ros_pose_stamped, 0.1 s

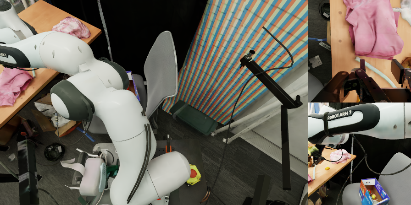R 520 658 168, 1 47 -88, 50 76 41, 46. Camera -6 -4 832, 43 -1 -90, 0 -100 1
pose: {position: {x: 0.5202, y: 0.6582, z: 0.1685}, orientation: {x: -0.254, y: -0.937, z: -0.234, w: 0.055}}
gripper: {position: 0.0464}

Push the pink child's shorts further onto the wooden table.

pose: {position: {x: 0.5202, y: 0.6582, z: 0.1684}, orientation: {x: -0.253, y: -0.937, z: -0.234, w: 0.055}}
gripper: {position: 0.0460}
